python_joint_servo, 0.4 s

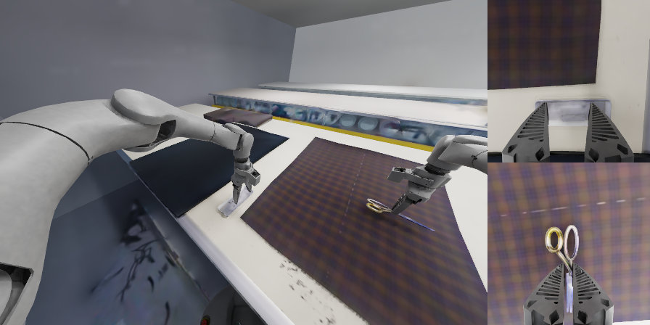R joints 21 -67 -82 -40 6 -18 78, 459 -668 67, 0 -1 -100, 69 -73 0, 19. L joints -50 14 127 -73 -25 8 -61, 556 50 62, 1 1 -100, -75 66 0, 100. Base. Camera 52 26 633, 82 2 -57, 1 -100 -2
right.servo_j([0.369, -1.174, -1.423, -0.701, 0.101, -0.319, 1.361])
right.gripper.move(0.019)
left.servo_j([-0.875, 0.240, 2.212, -1.276, -0.443, 0.146, -1.064])
left.gripper.move(0.100)
base.move(0.000, 0.000, 0.000)

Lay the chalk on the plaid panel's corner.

right.gripper.move(0.000)
left.gripper.move(0.102)
base.move(0.012, 0.016, 0.023)
